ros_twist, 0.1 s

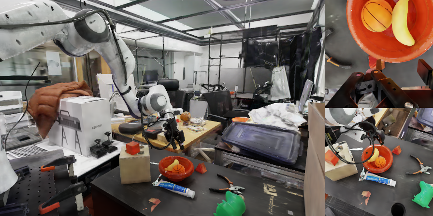R 705 59 129, 18 -29 -94, 0 96 -29, 58. Camera 153 -585 525, 56 80 -21, 82 -58 -2

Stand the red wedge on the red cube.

twist: {linear: {x: 0.074, y: -0.090, z: -0.018}, angular: {x: 0.21, y: -0.18, z: -0.02}}
gripper: {position: 0.074}
